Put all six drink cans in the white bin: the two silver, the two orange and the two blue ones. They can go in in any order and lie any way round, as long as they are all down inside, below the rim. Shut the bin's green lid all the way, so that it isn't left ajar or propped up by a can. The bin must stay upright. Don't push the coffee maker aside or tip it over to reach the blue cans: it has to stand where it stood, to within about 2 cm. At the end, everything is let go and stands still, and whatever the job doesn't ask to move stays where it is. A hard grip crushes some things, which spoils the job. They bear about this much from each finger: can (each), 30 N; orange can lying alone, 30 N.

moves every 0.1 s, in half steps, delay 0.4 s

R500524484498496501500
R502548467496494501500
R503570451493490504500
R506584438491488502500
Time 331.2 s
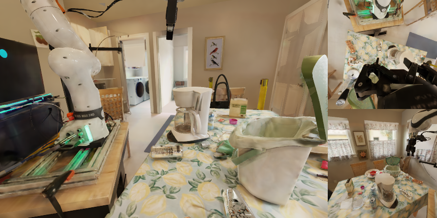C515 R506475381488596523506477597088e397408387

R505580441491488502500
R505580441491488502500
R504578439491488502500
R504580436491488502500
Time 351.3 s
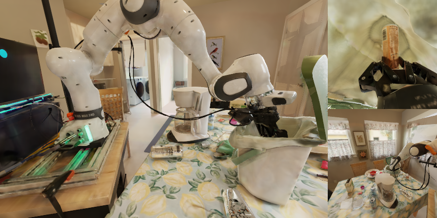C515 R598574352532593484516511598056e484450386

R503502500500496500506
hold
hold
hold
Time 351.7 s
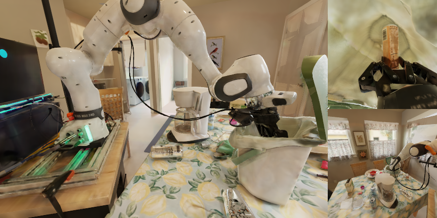C515 R598574353532593485515511598060e484451386

hold
hold
hold
hold
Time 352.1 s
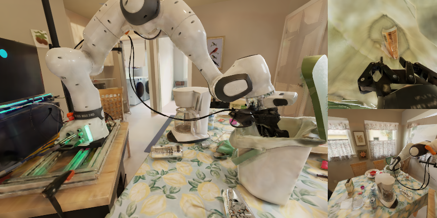C515 R599574352533593485514511598064e484451385

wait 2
R496482501
R491466502
R488444505498500501505
R482424507498498501505
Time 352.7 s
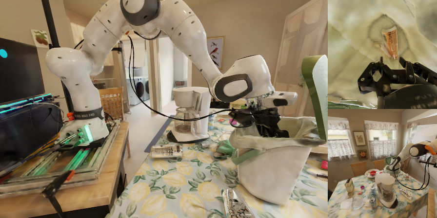C515 R599574353533593485514511598064e484451386

R473402515
R461390519497496505500
R450376531493490511500
R442368543492482515500
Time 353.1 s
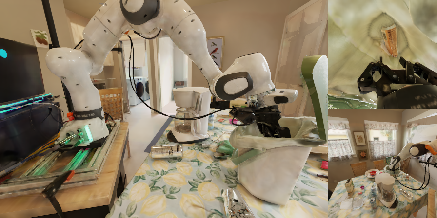C515 R600571353534593485513511598067e484450386

R435380554488474517500
R432394559487466522500
R435430544488470520500
R442460527490476516500
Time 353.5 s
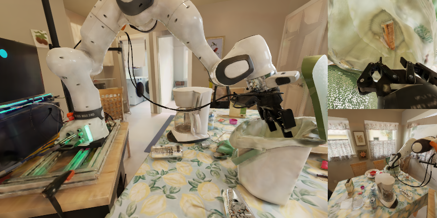C515 R601556356536592485510512599069e479442389

R452482514492482515500
R455494509493484514500
R461494509492486512500
R465492508495490509500
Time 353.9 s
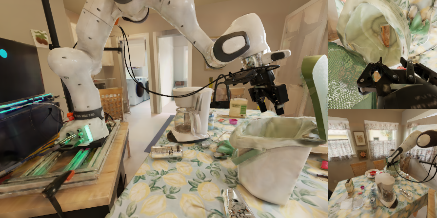C515 R598541366532594486495517598069e472433392

R467490504496494508500
R467490501498496507500
R469490497497498505500
R469492497497498505500
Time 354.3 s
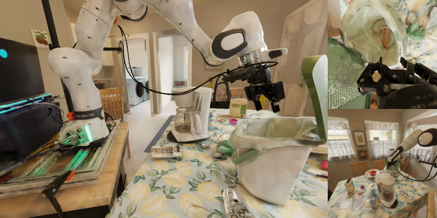C515 R596540368530594486487519597069e471431392

R469492497497498505500
R473492499
R480492498
R489494499
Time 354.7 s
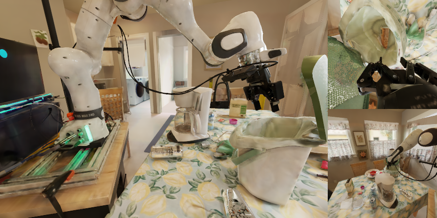C515 R595540368529595486485519597069e470431392

R496498498
hold
R504504499
R506504501
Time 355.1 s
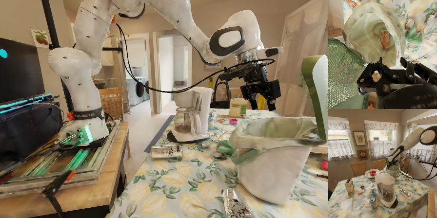C515 R592539368527595485483520597069e468429392

R506504501
R507504499
R507504499
R506504498
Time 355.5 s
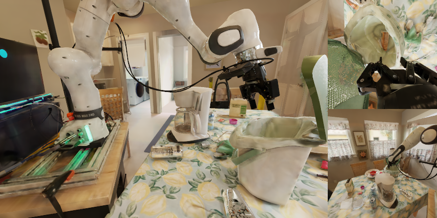C515 R591539368527595485484520597069e468428392

R506504498
R506504498
R507502499
R507502499
R507500499
R507498499
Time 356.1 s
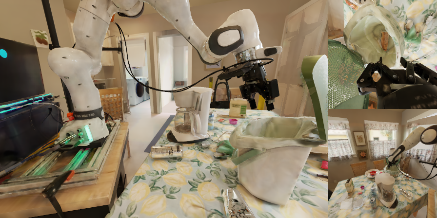C515 R591539368527595485484520597069e468428392

R507498499
R504498499
hold
hold
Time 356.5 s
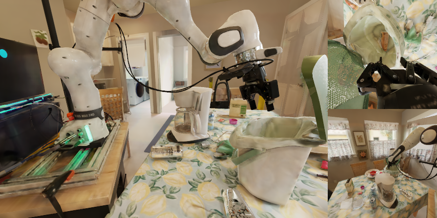C515 R591539368527595485484520597069e468428392

hold
hold
R502494522503510500516
R504488546504520502516
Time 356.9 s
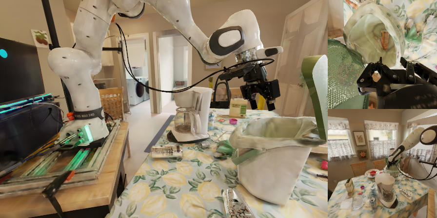C515 R592539368527595485484520597069e468429392

R505480574506528501513
R504476593505534503500
R500478578504530505500
R499474574503532503500
R499472571503534503500
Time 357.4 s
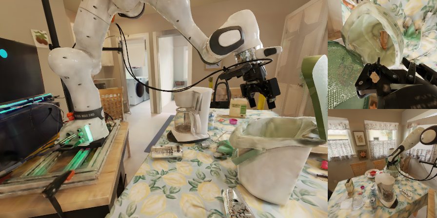C515 R593538371527595485490518598083e468429393

R499472571503536503500
R498470579504536502500
R500468581503536500500
R498468582503536500500
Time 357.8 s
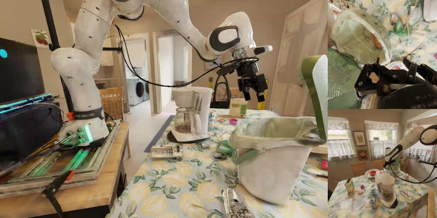C515 R594535385525596485505515599085e468429399

R497466583503536500500
R497466583502536499500
R497466583502536499500
R496476558500526500500
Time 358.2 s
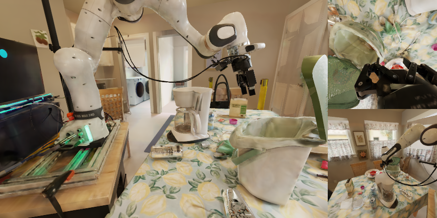C515 R595530398523596484523511597085e467428404

R496476558502526499500
R496474561500528497500
R495470572502532496500
R495476559500524497500
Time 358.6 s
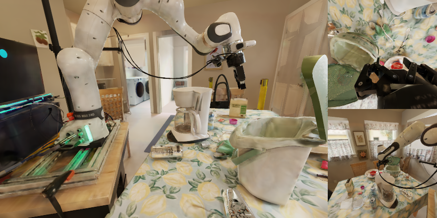C515 R595525412522596483539507592085e466429409

R491476565500526497500
R490476566502528496500
R489472574502532496500
R485474582503536495500
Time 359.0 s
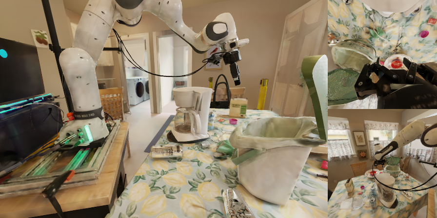C515 R595521422523596482552504586085e466429412

R485476588503538495500
R486482574503534495500
R485490575505538496500
R482498575505544496500
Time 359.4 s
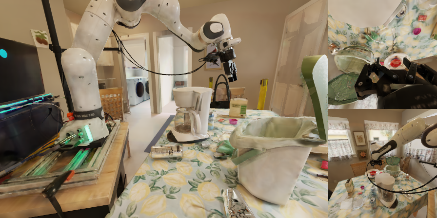C515 R595518433524595482563499577085e465430417

R484502555503536497500
R482514557503538500500
R479524556504542502500
R476536559505550503500
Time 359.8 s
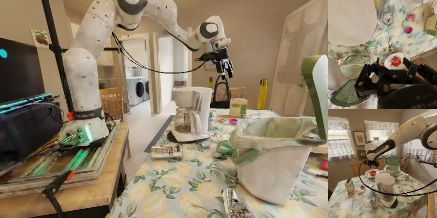C515 R593515446524595481576493564085e464431422

R474546563507552505500
R473558561508554506500
R473564559506554508500
R473570551505554509500
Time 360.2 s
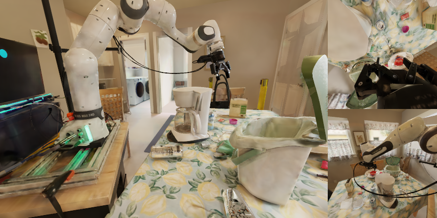C515 R590517455522595478588490547085e465435426

R474574547503554510500
R475578545503554510500
R476582543501554510500
R475586539501554510500
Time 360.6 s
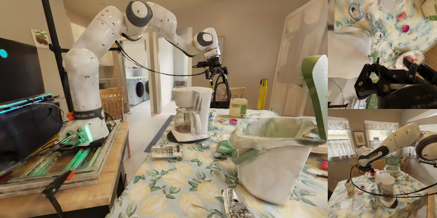C515 R587526463515596476597490522085e468441432

R477588538499552511500
R483566530499538508500
R485564526499534508500
R485560520499530508500
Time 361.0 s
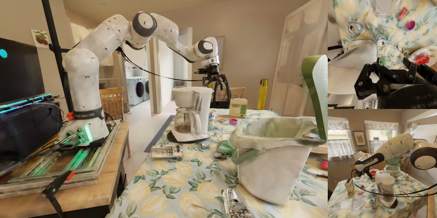C515 R583538468505596474600494494085e472452436

R483556520501530507500
R488544517501522507500
R489538515502516506500e517560496
R489530515504512507500
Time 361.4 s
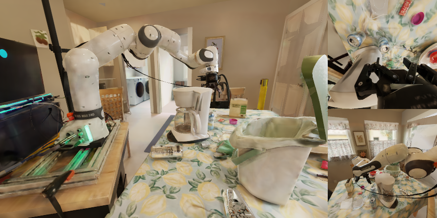C515 R580550471496596471596496473085e476464438

R487526513505510506500
R486522512505508506500
R486518512505508506500
R486516512505506506500
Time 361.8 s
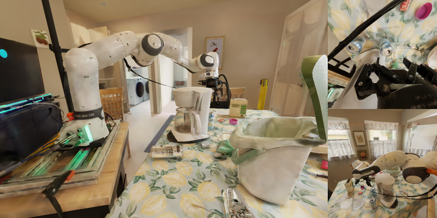C515 R579558471492595470593496463085e479473439

R486514512505506506500
R486516512505506506500
R486512512506506508500
R486506512506504508500
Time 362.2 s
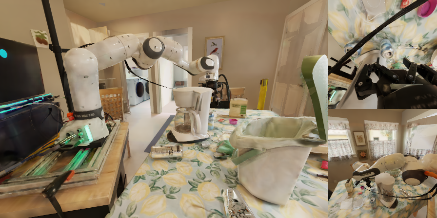C515 R578562471490595469591496460085e479477438

R487502513506504508500
R487498513505502506500
R489496515507502505500e502504499
R487496513507502505500
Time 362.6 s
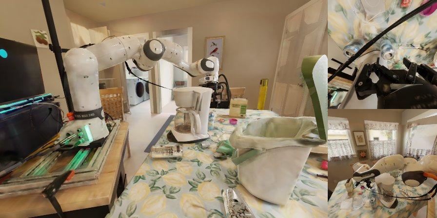C515 R578564471489595469591496458085e480479438

R489496509505502506500
R493494504
R498496501e500500500
Re498496501
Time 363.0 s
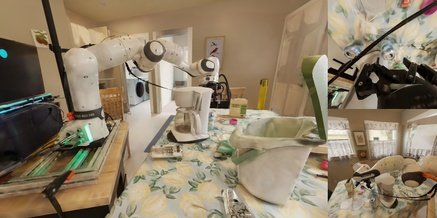C515 R578565472488595470590498457085e480480438

R503504497e498494501
R502504499e497492503
Re495488504
Re495486504
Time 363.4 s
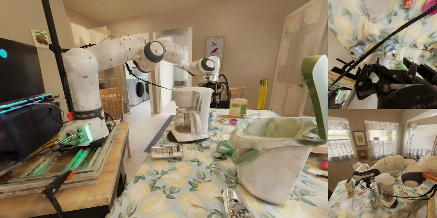C515 R576564473486595472590500455085e481481437

Re495484504
Re495484504
Re495484504
Re495482504
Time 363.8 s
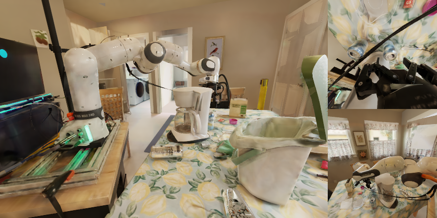C515 R576564473486595472590500456085e481482437

Re495482504
R501516492e497488503
R504534483e498494501
R503548479
R503558479e495484507
R502558483e494480508
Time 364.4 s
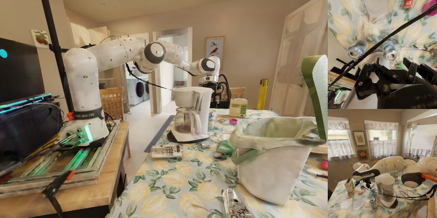C515 R576564473486595472590501456085e481482437

R498552486e492474509
R498534491e491472510
R498528491
R498522494
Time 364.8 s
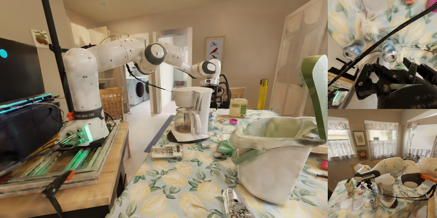C515 R577570470485595472590501456085e481484436

R497518497
R495518497
R493518498
R492518496
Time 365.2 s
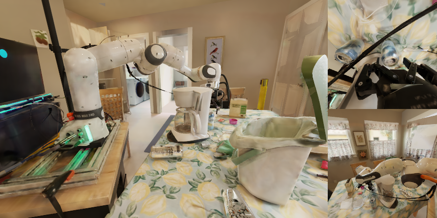C515 R576576468485595472590502456085e481484437

R491516495
R492510496
R493502498
R494494499
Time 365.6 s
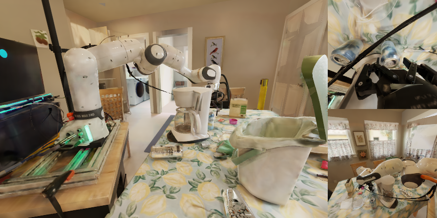C515 R576578468485595472590501456085e481484437

R494488499
R494488499500500497478
R494490499500500497479
R494492499500500497482
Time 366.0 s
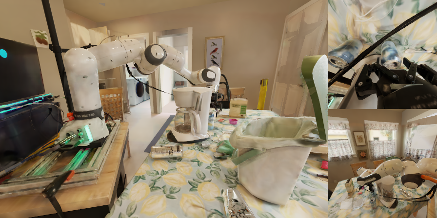C515 R576581467485595472590501456085e481484437

R494494499500500497492
R495496497
R489498493
R486504486
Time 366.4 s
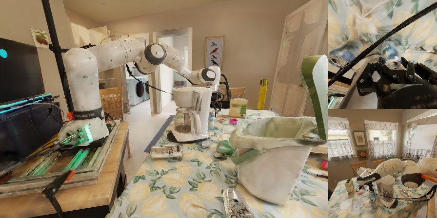C515 R576580467485595472590501456068e481483437

R485512482
R488518479
R493518482
R498512491
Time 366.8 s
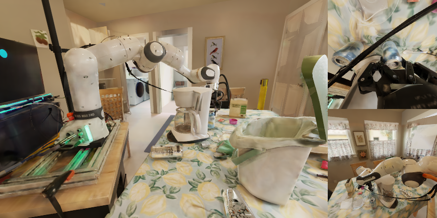C515 R577577470488596474590499457064e480480438

R502504499
R504498505
R504498505
R504498505
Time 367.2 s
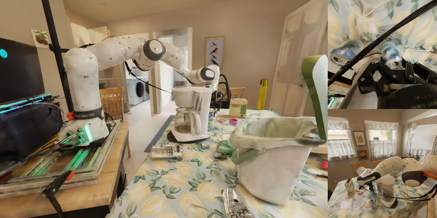C515 R575579467486595472590500456064e480478438

R505498503
R505498503
R504500502
hold
hold
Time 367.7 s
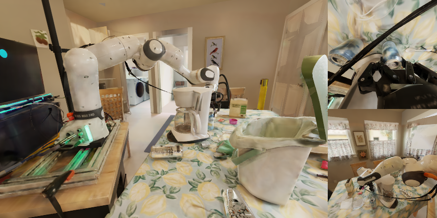C515 R575579467486595472590500456064e480478439

hold
hold
hold
hold
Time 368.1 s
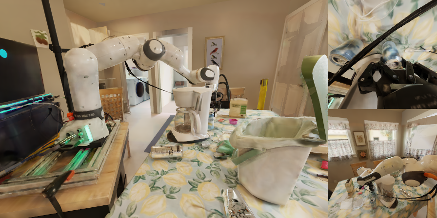C515 R575579467487595472590500456064e480478439

hold
hold
hold
hold
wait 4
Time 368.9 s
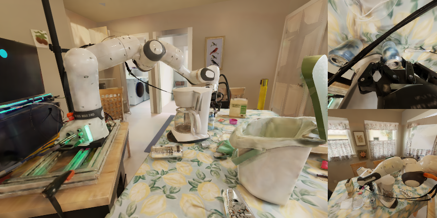C515 R575580467487595472590500456064e480479438

hold
hold
R503472497
R509446495
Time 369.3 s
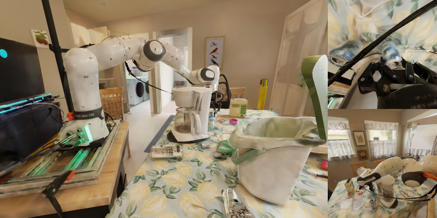C515 R575579467486595472590500456064e480479438

R521416478497500500500
R531396459496500501500
R543388430493500501500
R552390410493500501500
R556400396492498499500
R556408389493494498500
R550412385496490498500
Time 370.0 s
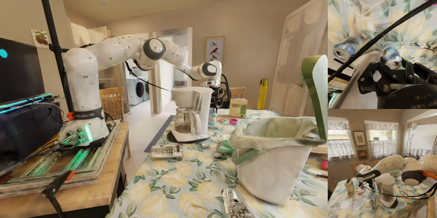C515 R578569464486595471590499455064e481478436

R542412385496488498500e502434467
R528408383499482498500
R516404382502478499500
R501404382506474498500
